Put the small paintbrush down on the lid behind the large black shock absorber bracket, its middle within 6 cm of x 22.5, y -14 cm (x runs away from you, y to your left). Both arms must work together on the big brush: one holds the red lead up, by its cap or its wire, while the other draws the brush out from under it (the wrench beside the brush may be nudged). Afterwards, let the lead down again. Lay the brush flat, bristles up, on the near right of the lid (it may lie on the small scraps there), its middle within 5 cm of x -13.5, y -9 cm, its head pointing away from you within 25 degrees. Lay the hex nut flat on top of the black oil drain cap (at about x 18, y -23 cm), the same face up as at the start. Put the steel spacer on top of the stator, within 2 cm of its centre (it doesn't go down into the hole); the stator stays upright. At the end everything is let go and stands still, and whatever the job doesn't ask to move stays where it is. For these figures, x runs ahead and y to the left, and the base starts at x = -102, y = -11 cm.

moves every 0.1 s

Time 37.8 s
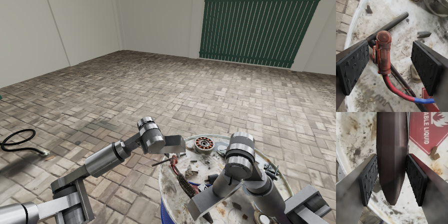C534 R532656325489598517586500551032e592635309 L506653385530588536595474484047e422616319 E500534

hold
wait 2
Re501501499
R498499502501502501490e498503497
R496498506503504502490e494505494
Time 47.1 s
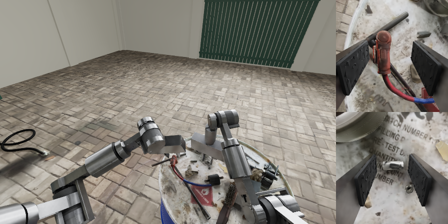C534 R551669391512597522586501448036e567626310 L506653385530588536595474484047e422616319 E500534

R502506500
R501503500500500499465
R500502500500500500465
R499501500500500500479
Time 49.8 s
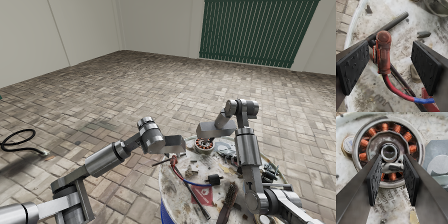C534 R552653412492592539599501517023e569620315 L506653385530588536595474484047e422616319 E500534

R492504517501491499490e485485504
R496501506500497500490e494493502
hold
hold
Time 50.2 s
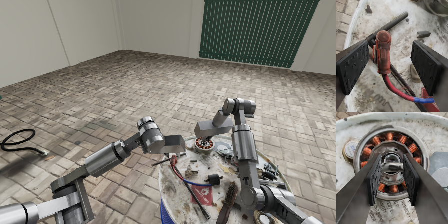C534 R550654415491592539597500522023e566617316 L506653385530588536595474484047e422616319 E500534

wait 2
R500505502496500499490
R499510503493499499490
R499505503496499499490
R500505502498500499490
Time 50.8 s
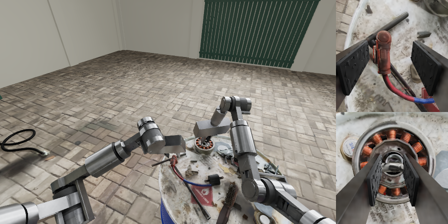C534 R549657416492594533597500523023e567613319 L506653385530588536595474484047e422616319 E500534

R500508502498500500490e509498505
R501507501e510500504
R501506501
R500506500
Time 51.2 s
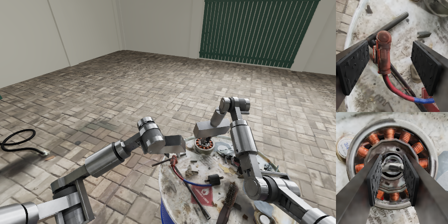C534 R550659416492595531597501523023e569613320 L506653385530588536595474484047e422616319 E500534

R500503500499500499514
R500501500499500500507
hold
hold
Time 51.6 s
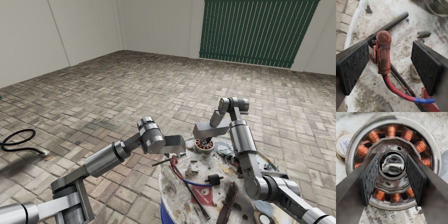C534 R549660416492595530597501523031e569612321 L506653385530588536595474484047e422616319 E500534

hold
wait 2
R500495500
R500490500
R500488500502500500500
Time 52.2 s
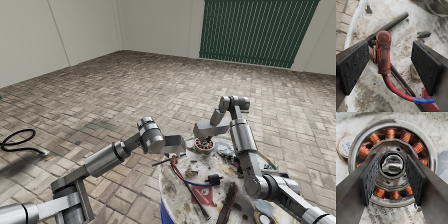C534 R550657416492595531597501523030e569612321 L506653385530588536595474484047e422616319 E500534

R500489500504500500500
R500489501506500501500e505512495
R500490500507500502500e506515493
R501495500504500501500
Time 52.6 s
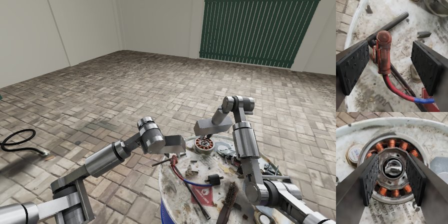C534 R549652417490592539597501523030e570616318 L506653385530588536595474484047e422616319 E500534

hold
hold
hold
R499500498499501500500e501500501
R496499494497503502500e505499502
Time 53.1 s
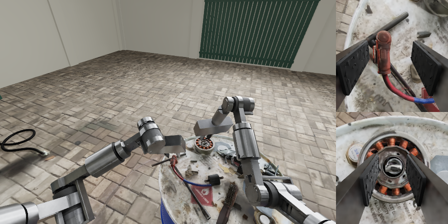C534 R549652416490592539597501523030e570616318 L506653385530588536595474484047e422616319 E500534

R493498488496505504500e509500504
R491499481494508504500e514501505
R491502475491510504500e517499507
R493504469489510503500e520498508
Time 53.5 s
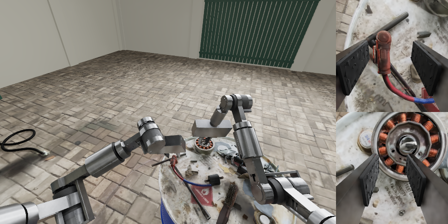C534 R545653406489595529599510508030e576616321 L506653385530588536595474484047e422616319 E500534

R498507464487511501500e522498508
R504509461486512499500e522498508
R509510461486512498500e522498507
R512510462487511497500e521498506
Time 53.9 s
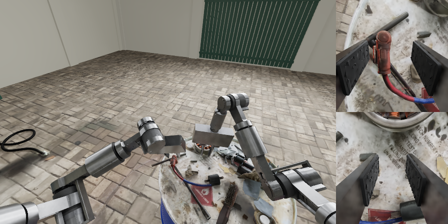C534 R547656389494599510599508487030e585616324 L506653385530588536595474484047e422616319 E500534

R514508467489510495500e518498505
R512506475491508496500e513498503
R508504485495504497500e508499502
R504502495e503500501
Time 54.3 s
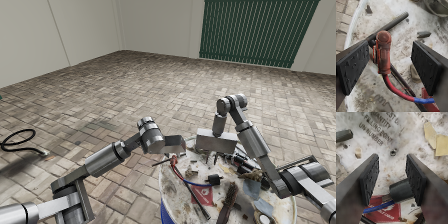C534 R551659380499600500597500478030e590615325 L506653385530588536595474484047e422616319 E500534

hold
hold
hold
hold
R500502500500508500491
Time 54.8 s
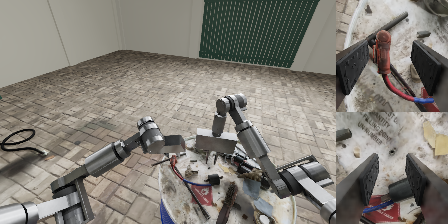C534 R551659380500600500597500475028e590615325 L506653385530588536595474484047e422616319 E500534

R500505500500515500491
R500506500500516501500
R500506500500516501500
R500507500500516500500e488507494
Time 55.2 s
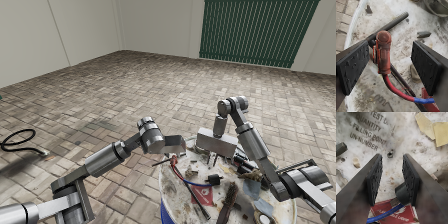C534 R552660380499600500589501455023e590617324 L506653385530588536595474484047e422616319 E500534

R500507500499516500500e486506493
R499506500499516500500
R499506500500515500500
R499507500500515500500
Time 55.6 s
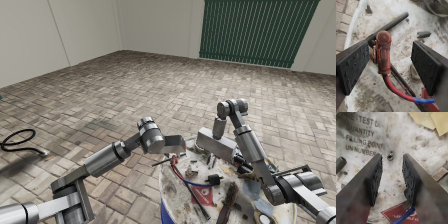C534 R552663381499600500574500432023e585619322 L506653385530588536595474484047e422616319 E500534

R500507500500516500500
R500509500500508500500
R500512500
R500512500e494507493
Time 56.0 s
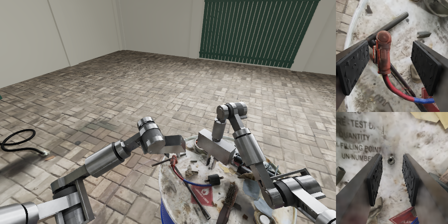C534 R552667381499600500566500425023e584621320 L506653385530588536595474484047e422616319 E500534

R500512500e493507493
R499509499
R500506500
R500503500500500501478
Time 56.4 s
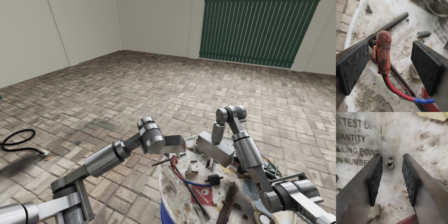C534 R552671381499600500566500425015e583623318 L506653385530588536595474484047e422616319 E500534

R500501500500500500478
R500500500500500500493
R500500500500500500493
R500501500500500500493
R500495500
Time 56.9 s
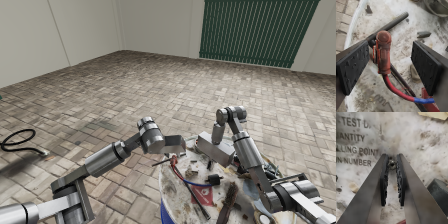C534 R552670381499600500566500425008e582623318 L506653385530588536595474484047e422616319 E500534

R500488500
R500486500501503500493
R500487501502505500493
R500487501503505500493
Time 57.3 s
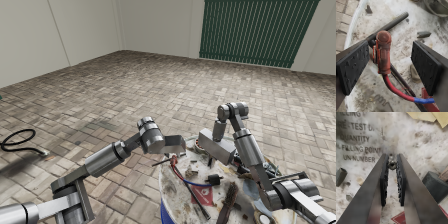C534 R552666381499600501563502423008e582622319 L506653385530588536595474484047e422616319 E500534

R500487500502506500493e492500498
R500487500502506500493e491499498
R499487499502506500493
R499486500502506500493
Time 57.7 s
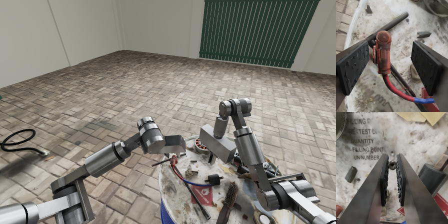C534 R552659381499600505555505417008e580621319 L506653385530588536595474484047e422616319 E500534

R499487500503505500493
R500486500503505500493
R500487500502506500493
R500487500502506500493
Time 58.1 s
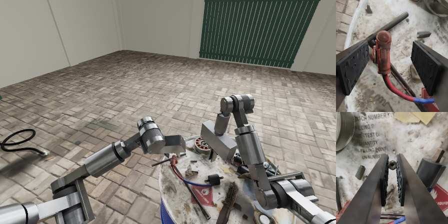C534 R551653381500600509548508413008e579620319 L506653385530588536595474484047e422616319 E500534

R500487500502505500493
R500493500501503500493
hold
hold
